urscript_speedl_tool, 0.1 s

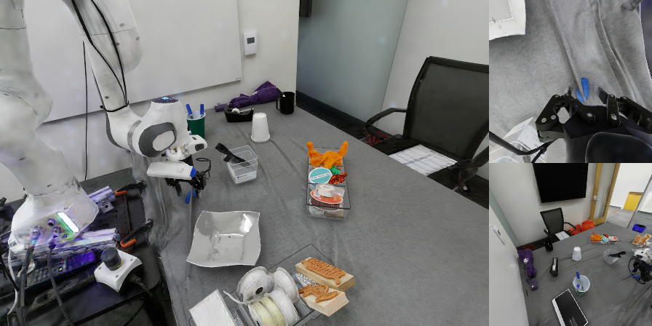R -233 588 680, 0 100 0, -97 0 23, 64. Camera 608, -4 57 82, 100 7 0

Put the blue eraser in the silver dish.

speedl(in_tool([0.000, 0.000, 0.000, 0.00, 0.00, 0.00]), a=5)
rq_move(62)
